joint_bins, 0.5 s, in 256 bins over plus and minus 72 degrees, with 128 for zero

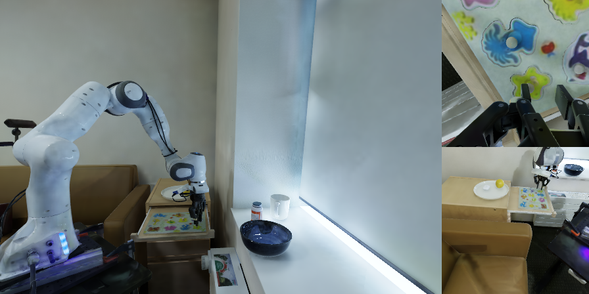R joints 8 42 -18 -118 28 156 42, 555 -124 -6, 0 0 -100, 97 24 0, 35. Camera -204 -851 506, 79 60 -13, 61 -79 0

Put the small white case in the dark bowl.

136 124 136 141 112 121 105 208
